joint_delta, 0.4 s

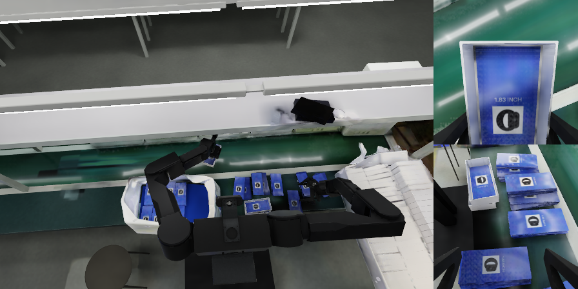R joints -24 92 61 -94 -20 50 -34, 224 -408 157, 14 76 -63, 98 -19 0, 85. L joints 65 -20 -83 83 73 37 -72, 510 49 129, 17 -11 -98, -42 -91 3, 69. Camera -136 45 1374, 49 -2 -87, -8 -100 -2

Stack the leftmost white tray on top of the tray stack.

R500500500500500500500501 L519600442528477395489498
